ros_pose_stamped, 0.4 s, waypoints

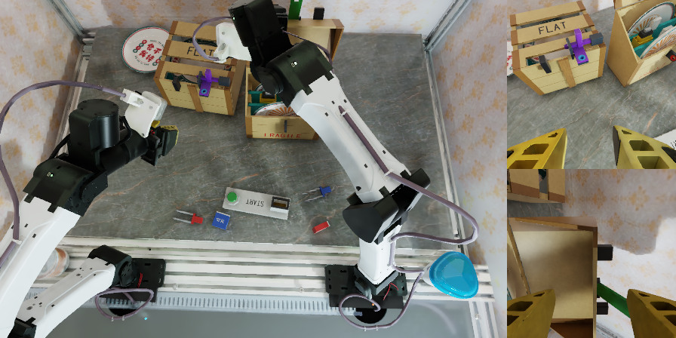R 478 -39 329, 85 0 -53, 53 -1 84, 58. L 300 178 249, 70 -36 -62, -45 -89 0, 37. Camera 10 -29 844, 32 2 -95, 3 -100 -1
right_pose: {position: {x: 0.4777, y: -0.0390, z: 0.3294}, orientation: {x: 0.623, y: 0.616, z: 0.345, w: 0.338}}
right_gripper: {position: 0.0582}
left_pose: {position: {x: 0.3005, y: 0.1784, z: 0.2489}, orientation: {x: 0.874, y: -0.210, z: 0.425, w: 0.102}}
left_gripper: {position: 0.0368}

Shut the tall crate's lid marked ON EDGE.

right_pose: {position: {x: 0.4835, y: -0.0409, z: 0.3155}, orientation: {x: 0.627, y: 0.621, z: 0.336, w: 0.329}}
right_gripper: {position: 0.0588}
left_pose: {position: {x: 0.3005, y: 0.1784, z: 0.2491}, orientation: {x: 0.874, y: -0.211, z: 0.425, w: 0.102}}
left_gripper: {position: 0.0357}
